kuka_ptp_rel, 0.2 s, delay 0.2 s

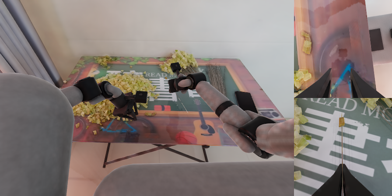R joints -22 12 -23 -80 29 44 9, 665 -95 48, 68 19 -71, 27 -96 0, 1. L joints -25 61 -41 -123 0 23 -64, 430 102 91, -7 -49 -87, -99 16 -1, 26. Torso joints 595. Base. Camera 61 60 586, 69 -2 -72, -2 -100 0

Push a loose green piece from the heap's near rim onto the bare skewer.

R: PTP_REL {A1 -0.23, A2 -6.14, A3 3.14, A4 8.01, A5 -2.80, A6 -2.77, A7 3.10}
R: GRIP(0.0)
L: GRIP(27.6)
